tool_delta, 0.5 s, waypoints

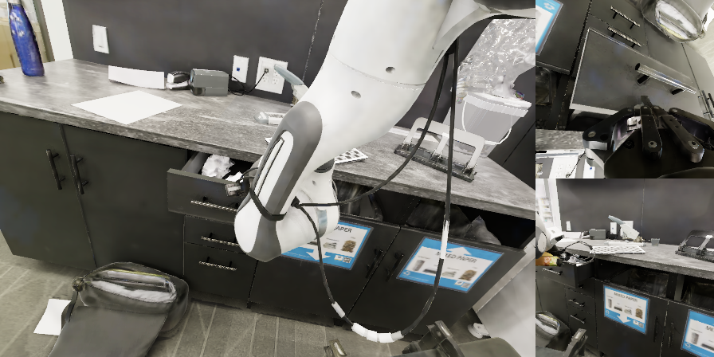R 0 415 572, -30 73 61, -90 -1 -43, 0. Camera 358, 9 52 85, 98 -18 0

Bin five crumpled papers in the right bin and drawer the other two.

R436450570513490510500
